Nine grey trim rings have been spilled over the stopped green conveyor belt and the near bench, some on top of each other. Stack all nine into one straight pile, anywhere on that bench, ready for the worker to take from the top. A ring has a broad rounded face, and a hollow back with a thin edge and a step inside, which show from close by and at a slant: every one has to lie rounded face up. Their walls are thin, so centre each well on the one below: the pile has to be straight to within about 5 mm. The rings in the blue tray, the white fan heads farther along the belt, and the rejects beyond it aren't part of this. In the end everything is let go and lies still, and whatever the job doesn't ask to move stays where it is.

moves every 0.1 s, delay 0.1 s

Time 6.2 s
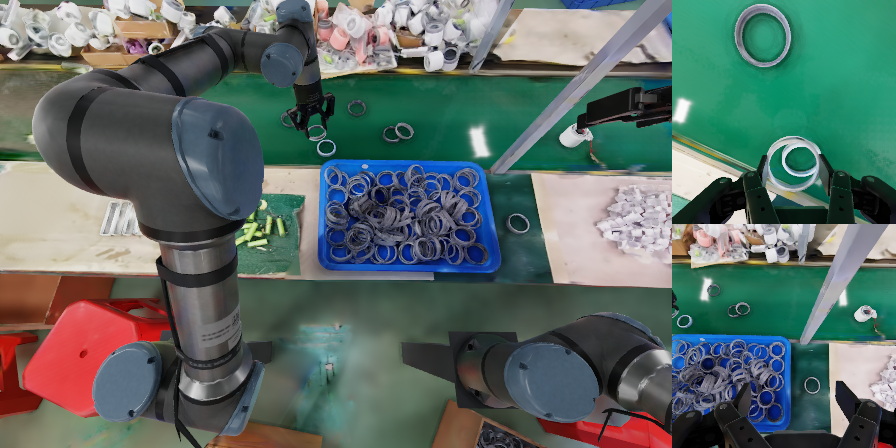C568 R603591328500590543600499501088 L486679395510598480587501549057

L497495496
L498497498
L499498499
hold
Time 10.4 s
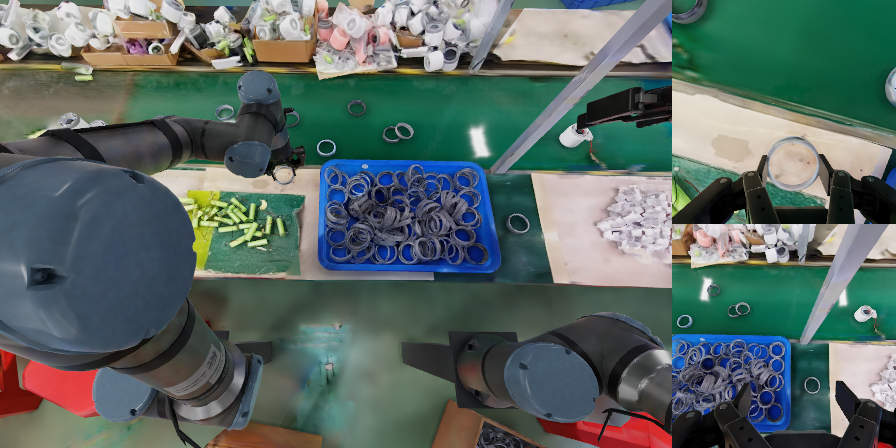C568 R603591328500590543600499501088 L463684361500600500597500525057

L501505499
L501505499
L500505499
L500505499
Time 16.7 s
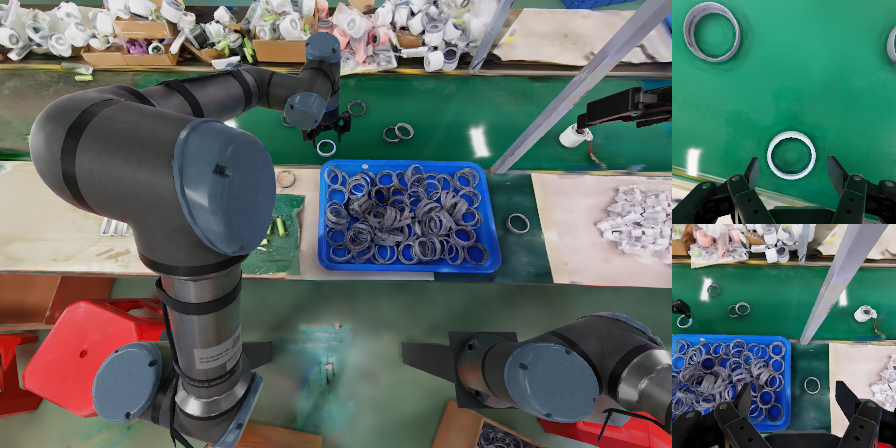C568 R603591328500590543600499501088 L494686391500600500597500525076

hold
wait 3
L500506500
L500511500
L500516500
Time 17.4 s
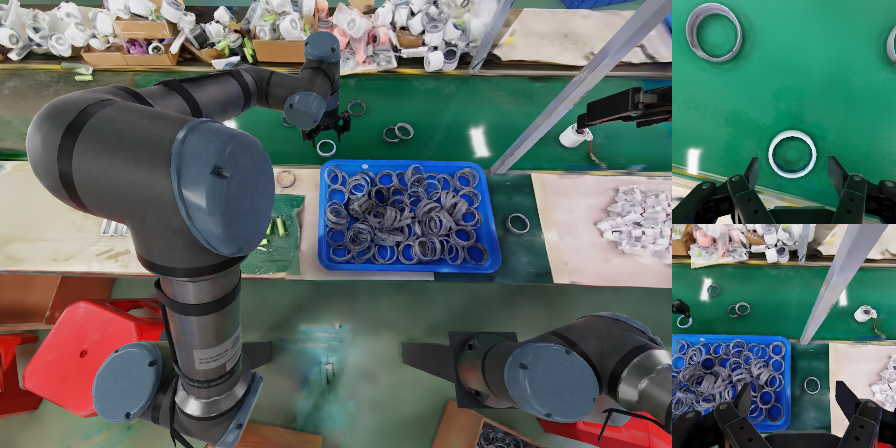C568 R603591328500590543600499501088 L494686390500600500597500525076

L500521500
L500519500
L500515500
L500511500
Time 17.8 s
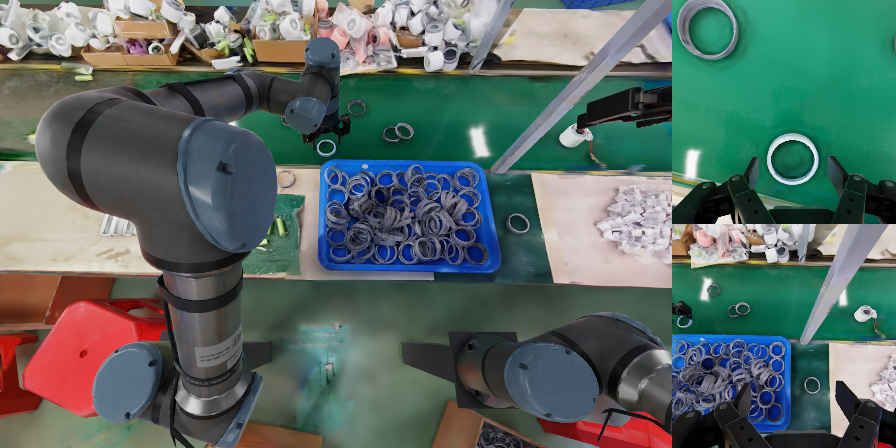C568 R603591328500590543600499501088 L494689391500600500597500525076

L500508500
L500506500
L500504500
L500502500499500500460
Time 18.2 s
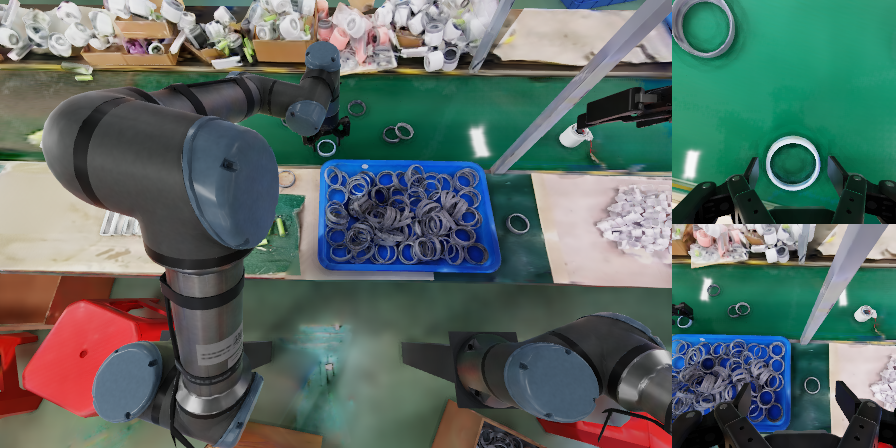C568 R603591328500590543600499501088 L494691391500600500597500525076

L500500500499500500460
L500499500500500500460
L501498500
L501497500500500500460
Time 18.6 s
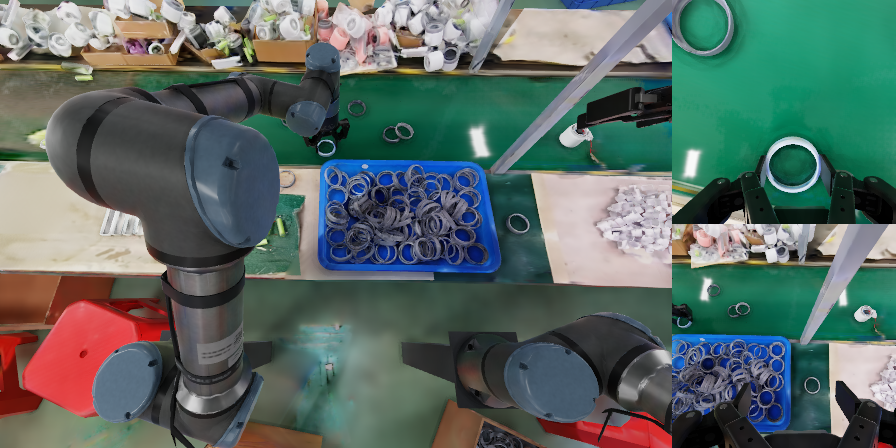C568 R603591328500590543600499501088 L494692390499600500597501525059

L501497500500500500460
L501485500500500500460
L501472500500500500460
L492461492
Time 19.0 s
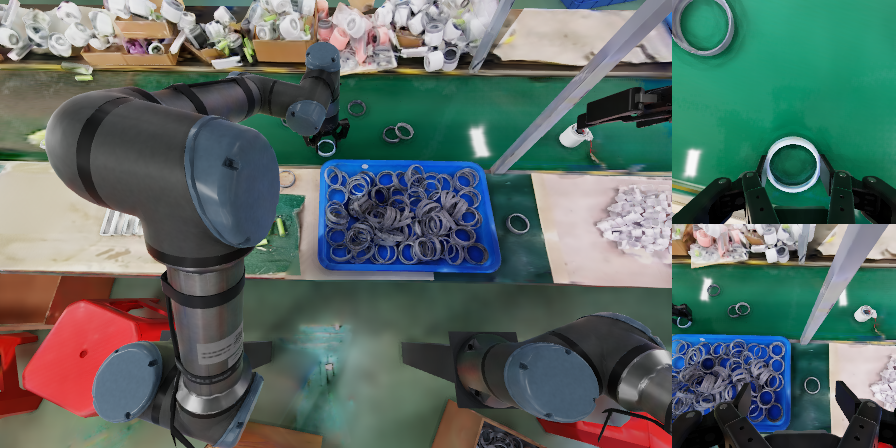C568 R603591328500590543600499501088 L494691390499600499597501525058

L483453483
L469450469
L457449458
L463461464
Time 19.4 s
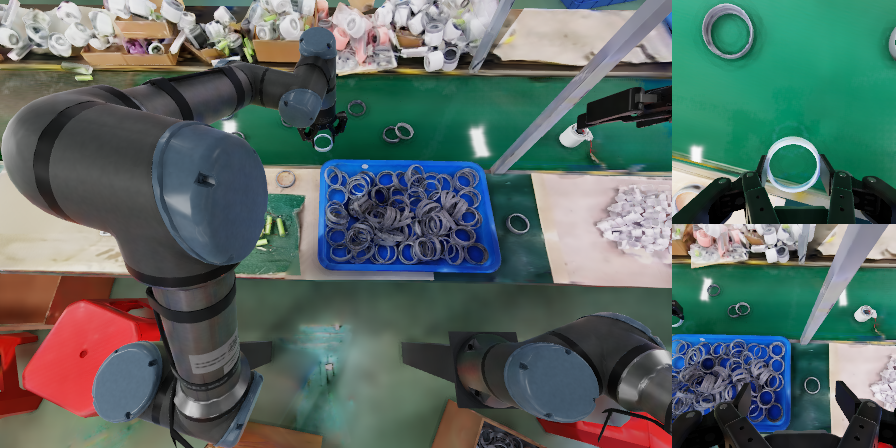C568 R603591328500590543600499501088 L490681387499600500597501525058

L473474473
L484485484
L491493491
L496497496
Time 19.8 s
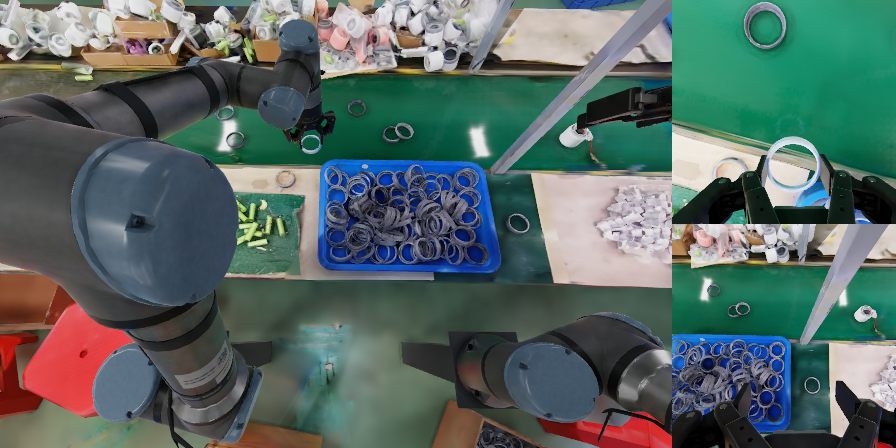C568 R603591328500590543600499501088 L483673380500600500597501525058

L498499498
hold
hold
hold
